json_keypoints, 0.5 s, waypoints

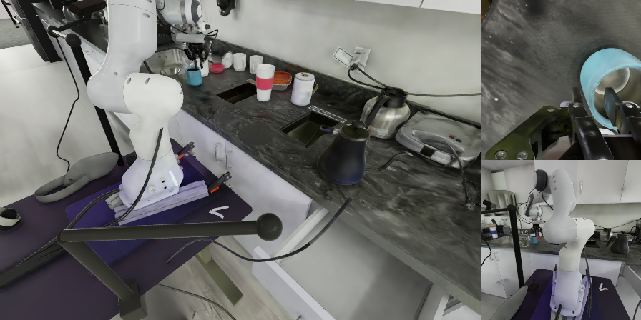R 492 458 106, 2 1 -100, -60 80 0, 28. Camera -181 -624 549, 50 56 -67, 74 -67 0
{"arm": {"points": [490.0, 456.6, 225.8, 506.7, 439.2, 105.9, 478.1, 477.3, 105.9]}}

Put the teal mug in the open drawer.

{"arm": {"points": [493.2, 461.5, 179.3, 508.3, 435.7, 59.3, 478.1, 487.2, 59.3]}}
